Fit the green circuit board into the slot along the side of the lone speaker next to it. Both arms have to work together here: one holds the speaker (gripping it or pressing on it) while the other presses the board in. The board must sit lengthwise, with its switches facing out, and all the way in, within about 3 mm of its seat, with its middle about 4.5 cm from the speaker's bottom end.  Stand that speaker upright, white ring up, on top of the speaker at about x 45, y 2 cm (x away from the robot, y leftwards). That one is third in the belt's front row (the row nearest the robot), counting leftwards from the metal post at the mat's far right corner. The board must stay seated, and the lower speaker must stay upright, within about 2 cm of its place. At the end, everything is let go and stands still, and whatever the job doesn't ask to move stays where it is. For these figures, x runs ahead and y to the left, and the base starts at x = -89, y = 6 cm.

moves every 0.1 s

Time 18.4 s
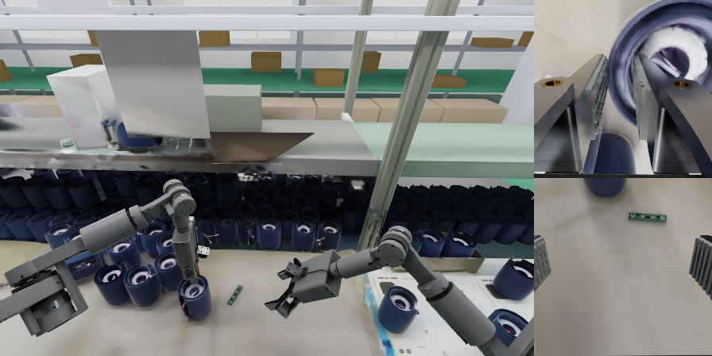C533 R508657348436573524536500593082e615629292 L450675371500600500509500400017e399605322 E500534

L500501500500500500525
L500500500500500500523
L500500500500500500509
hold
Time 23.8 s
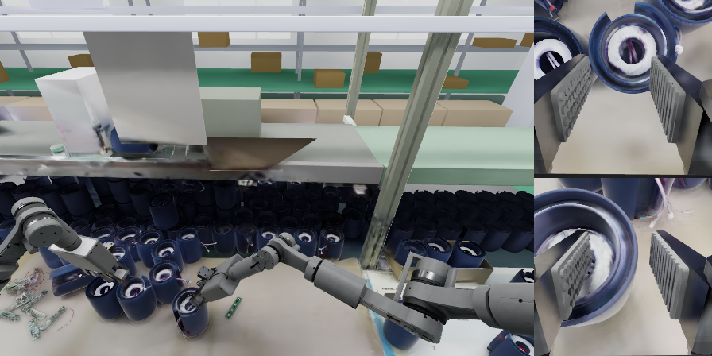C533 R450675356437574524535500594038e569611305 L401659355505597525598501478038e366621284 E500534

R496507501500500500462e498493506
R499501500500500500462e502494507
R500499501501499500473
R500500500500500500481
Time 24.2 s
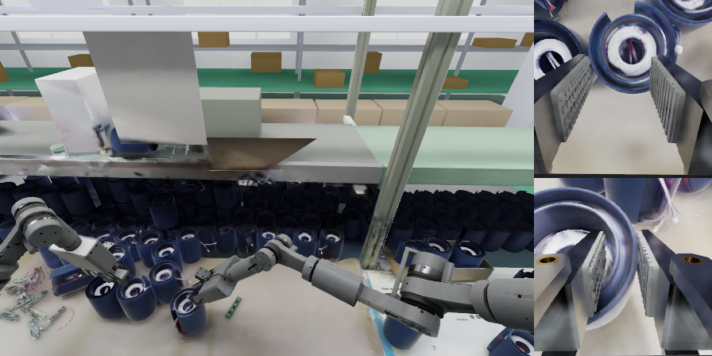C533 R448675356436573523534500594019e569609306 L401659355505597525598501478038e366621284 E500534

R500500500500500500481
R500500500500500500481
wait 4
R507488500 L511500501
R515477499 L522500502499501500500
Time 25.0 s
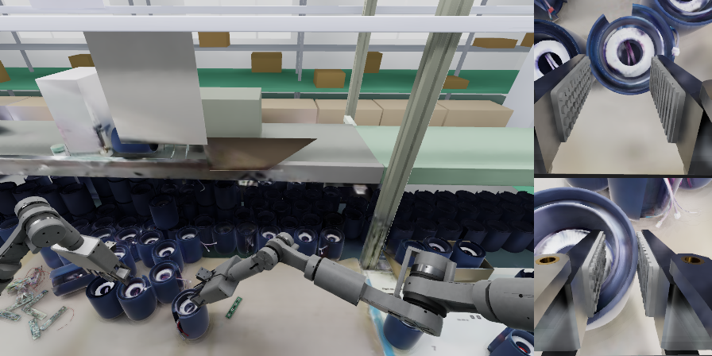C533 R451673355437574523534500594019e572610307 L403658355504597525598501478038e368621286 E500534

R530478504495508504490 L534500504497503500500
R544484509489516508490e548513504 L540501506497503501500
R548491510488518509490e551516497 L545502507497504501500
R546495509489517510490 L546503506496505501500
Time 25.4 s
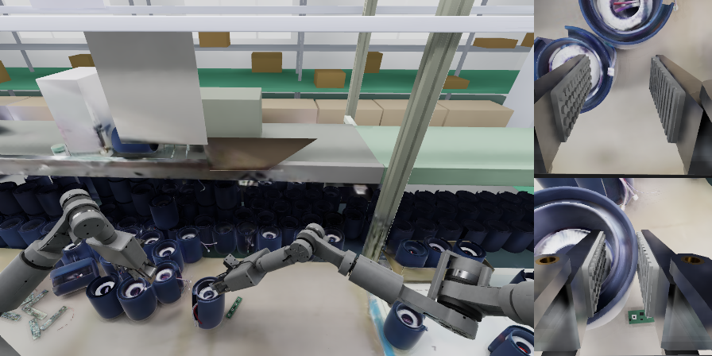C533 R468666358434570527553518583019e589615307 L420659357504598520596501473038e380621295 E500534

R545499508490518511490 L546504506495505501500
R545505505490519511490 L545506505496504501500
R544504502491518513490 L545508505496505502500
R544508499491518513490 L543509505495505502500
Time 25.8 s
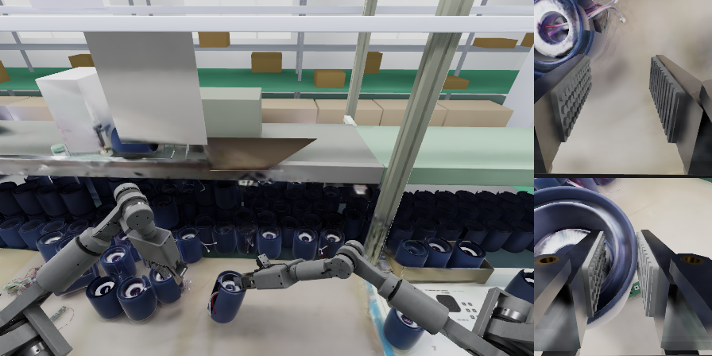C533 R485666360430561536567540562019e606626293 L438663359503599513595502467038e394618303 E500534

R544508497492519514490 L543511506495505501500
R544512494493518513490 L541514505495505501500
R545514491493518514490 L540516504496505502500
R545512491495518515490 L540518504496505502500
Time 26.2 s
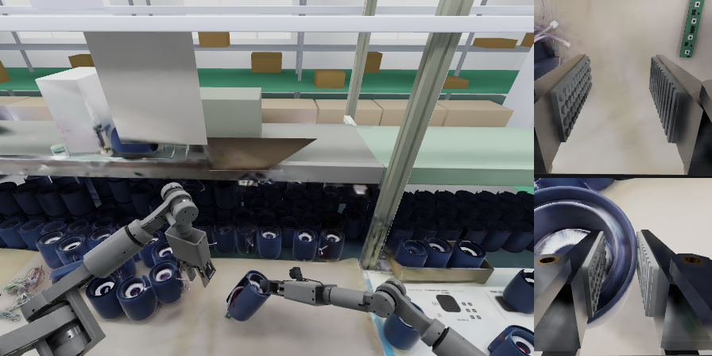C533 R501669359429552548571558541019e617633273 L453669362502600506592501462038e406615308 E500534

R546516488496518515490 L538522504496504501500
R547521485496518515490e521502440 L535523504496503501500e524485512
R544521486497516514490e524496455 L531524503497503501500e521484511
R540524484497514511490 L524522504499502502500
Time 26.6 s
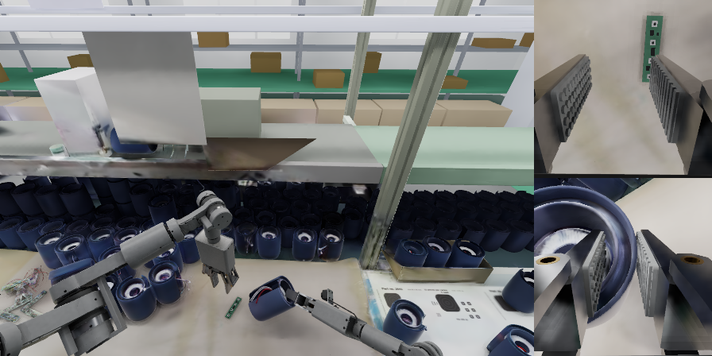C533 R522676355435536567562576519019e629634250 L470680364500600500590500457038e418609313 E500534

R531523489499507505490 L519521502
R524523493499502501490 L516517502
R514518497 L511514501e505493504
R505514499 L508511500e501493505
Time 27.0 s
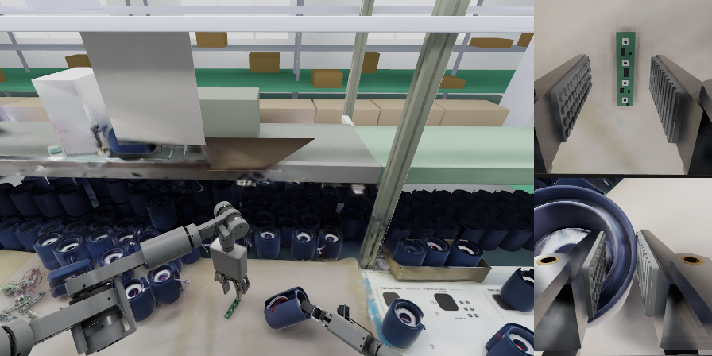C533 R531684352437535570561578515019e639629254 L477688363500600499590499456038e425607313 E500534

R501507500 L502505501
hold
hold
hold
L501508499500500500495
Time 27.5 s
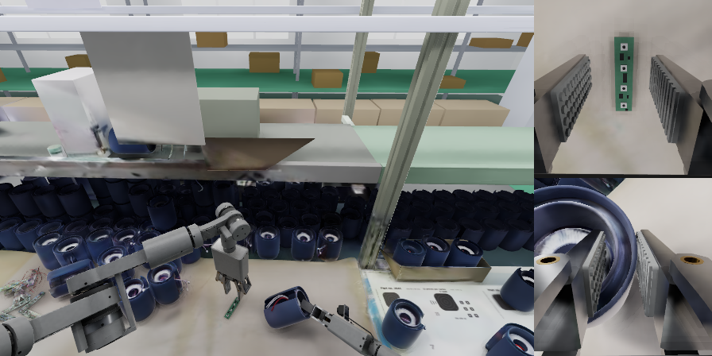C533 R531684352437534570560579515019e640629256 L478689364500600500590500456038e425606314 E500534

L501516499500500500495
L500518498500499500495
L500516498500500500495
L500512498e498497503
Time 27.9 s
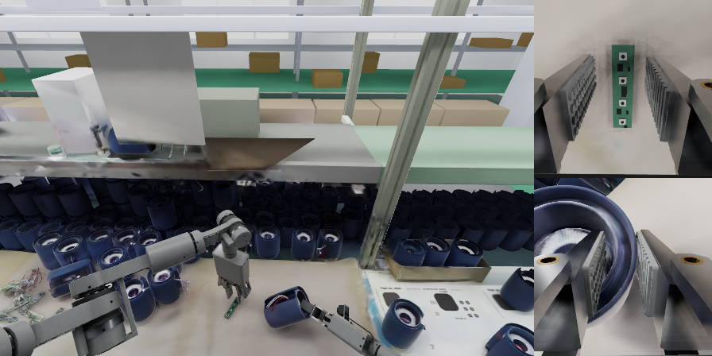C533 R531684352437534570560579515019e640629256 L478695364500600500590500456032e426607312 E500534

L500510499e496495505
L499507501
L499504501
L499503499
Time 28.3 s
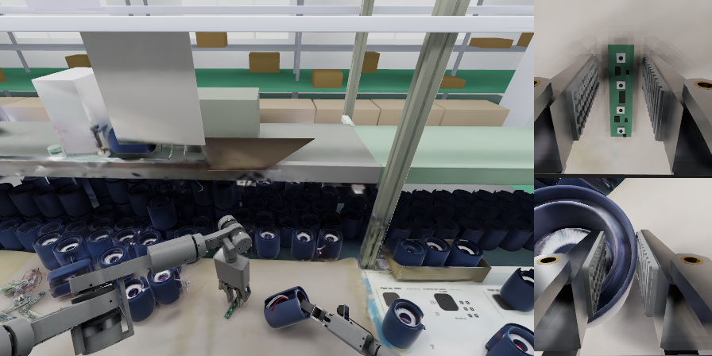C533 R531684352437534570560579515019e640629256 L478698364500600500590500456029e426606313 E500534

L500503499
L500502500
L500501500e495494506
L499501500500500500495e495495506
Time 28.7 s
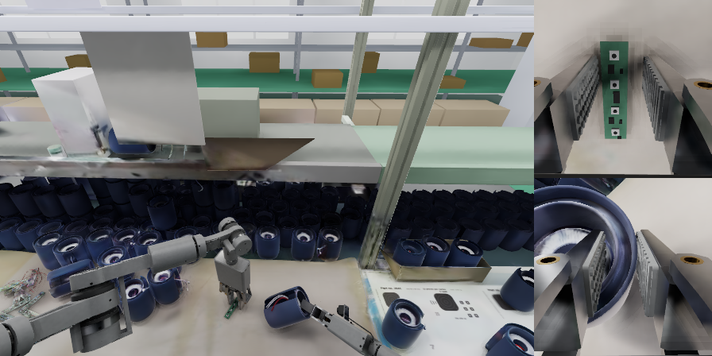C533 R531684352437534570560579515019e640629256 L479700363500600499590499456028e426605314 E500534

L497500502500500500495
L499500500500500500495
L500500500500500500495
L500500500500500500495
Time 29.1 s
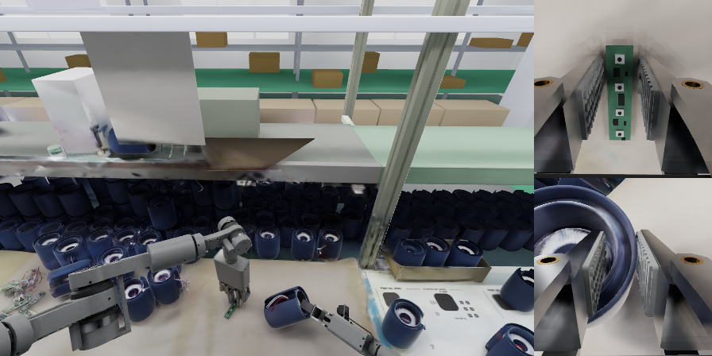C533 R531684352437534570560579515019e640629256 L478699363500600500590500456020e425605314 E500534

L499500500500500500495
L500500500500500500495
L500500500500500500495
L500500500500500500495
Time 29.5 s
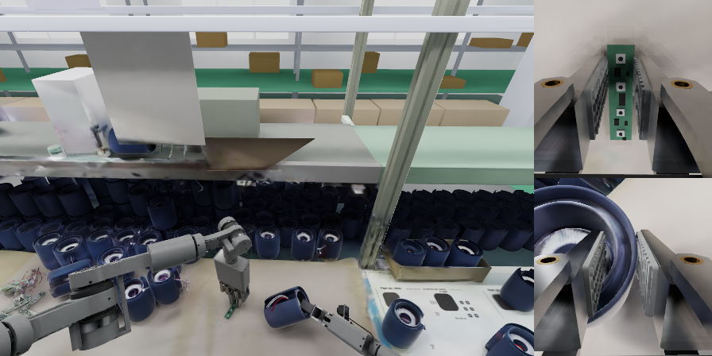C533 R531684352437534570560579515019e640629256 L478699363500600500590500456016e425605314 E500534

L499500500500499500495
L499500500500500500495
L500500500500500500508
hold
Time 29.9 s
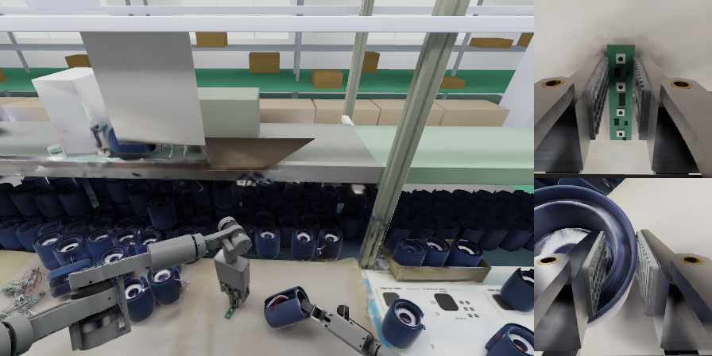C533 R531684352437534570560579515019e640629256 L478699363500600500590500456016e425605315 E500534

hold
hold
L501484499501501499500
L503468498501502498500
L507465497504510492500
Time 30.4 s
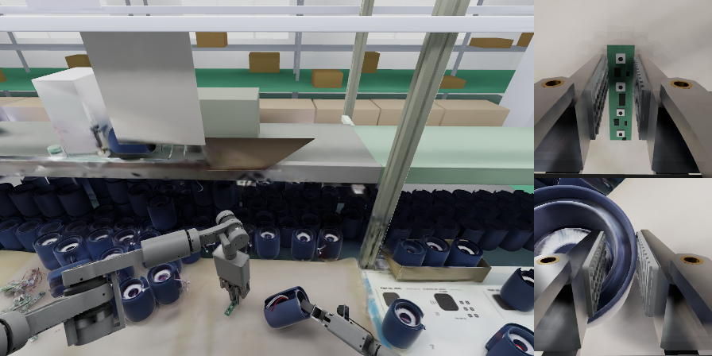C533 R531684352437534570560579515019e640629256 L480691363504600502588497452016e420605316 E500534

L510466497508518487500
L510471495508519486500
L510476494508519486500e458505496
L510480493509519486500e461505494
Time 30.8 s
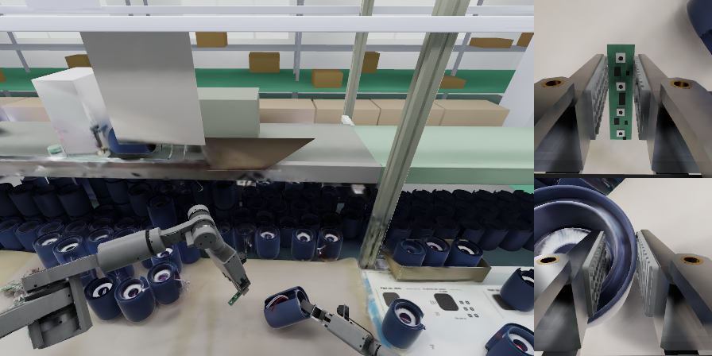C533 R531684352437534570560579515019e640629256 L485678361526596510568489428016e402608315 E500534

L510482493509519487500
L512484492508519486500
L513484492508519486500
L514486492508518487500
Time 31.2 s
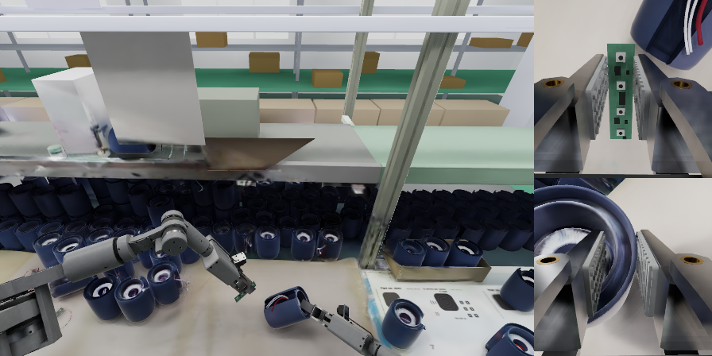C533 R531684352437534570560579515019e640629256 L492671358549587511540489409016e390610311 E500534

L515486491507518486500
L518488490507519486500
L520490490508518486500
L524494489508517487500
